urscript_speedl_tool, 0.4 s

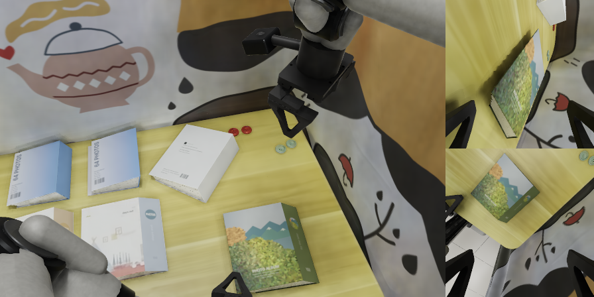R 124 426 408, -3 100 -1, 58 3 81, 89. L 20 724 231, 14 42 90, 5 -91 42, 88. Camera 791, 0 78 62, 100 0 0

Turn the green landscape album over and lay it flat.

speedl(in_tool([0.000, 0.000, 0.000, 0.00, 0.00, 0.00]), a=5) # right
rq_move(3) # right
speedl(in_tool([-0.006, -0.010, 0.026, -0.02, 0.03, 0.02]), a=5) # left
rq_move(1) # left
